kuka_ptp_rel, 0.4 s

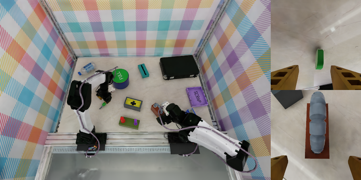R joints 49 31 23 -46 8 10, 141 -181 94, 48 34 -81, 58 -81 1, 86. L joints -17 109 74 -71 -7 18, 269 247 53, -25 19 -95, -59 -81 -1, 45. Camera -172 1 967, 50 1 -87, -1 -100 -1

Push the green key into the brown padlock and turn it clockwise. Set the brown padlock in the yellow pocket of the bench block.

R: GRIP(85.4)
L: PTP_REL {A1 0.05, A2 -0.29, A3 -0.30, A4 0.35, A5 0.03, A6 0.32}
L: GRIP(43.7)
